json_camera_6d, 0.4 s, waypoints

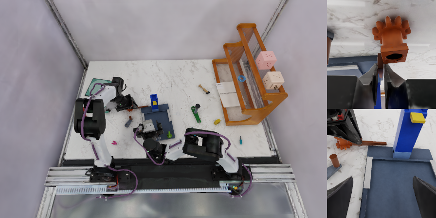R -81 77 959, -18 -83 53, 98 -21 1, 85. L -169 -11 1065, 25 39 89, -16 -89 44, 8. Camera 953, -1 -50 -87
{"right": {"position": [-0.081, 0.077, 0.959], "rotation": [-0.102, -0.521, -0.847, 0.979, -0.206, 0.009], "gripper": 0.085}, "left": {"position": [-0.169, -0.011, 1.065], "rotation": [-0.955, 0.251, 0.157, -0.161, -0.886, 0.436], "gripper": 0.008}}

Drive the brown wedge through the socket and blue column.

{"right": {"position": [-0.081, 0.077, 0.959], "rotation": [-0.102, -0.521, -0.847, 0.979, -0.206, 0.009], "gripper": 0.086}, "left": {"position": [-0.160, 0.005, 1.060], "rotation": [-0.949, 0.275, 0.155, -0.165, -0.852, 0.496], "gripper": 0.000}}
